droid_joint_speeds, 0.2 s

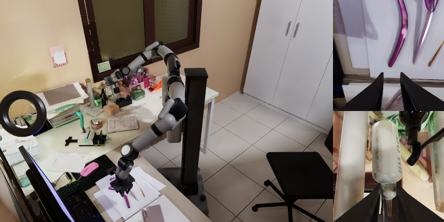R joints -88 69 -97 -101 -53 13 -57, 521 -422 202, 50 -60 -62, 77 64 0, 23. L joints -84 86 -103 -83 27 19 -52, 304 530 93, 0 0 -100, -76 -65 0, 24. Torso joints 530. Base. Camera 125 1309 1111, -3 -82 -56, -100 4 0

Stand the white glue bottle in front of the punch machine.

[0.00, 0.00, 0.00, -0.01, 0.00, 0.00, -0.02, 0.83, 0.00, 0.00, 0.00, 0.00, 0.00, 0.00, 0.00, 0.71, 0.000, 0.000, 0.000, 0.00]
